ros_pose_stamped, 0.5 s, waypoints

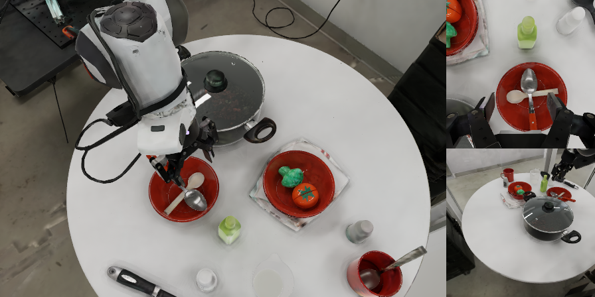R 653 -178 160, 25 -1 -97, -7 -100 -1, 73. Camera 878 -336 774, -32 34 -89, 74 68 -1
pose: {position: {x: 0.6533, y: -0.1784, z: 0.1597}, orientation: {x: 0.992, y: -0.035, z: 0.124, w: 0.001}}
gripper: {position: 0.0726}

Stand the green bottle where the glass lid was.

pose: {position: {x: 0.6581, y: -0.1760, z: 0.1538}, orientation: {x: 0.992, y: -0.035, z: 0.124, w: 0.001}}
gripper: {position: 0.0722}
